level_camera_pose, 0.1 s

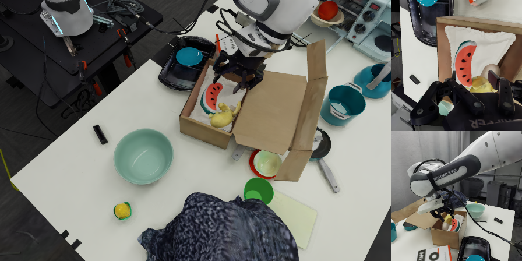R 87 663 484, -43 90 -7, 88 40 -26, 66. Camera 790, 0 89 45, 100 0 0
R522666371457590493588540474066

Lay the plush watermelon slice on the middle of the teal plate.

R516672371457589488589541480066
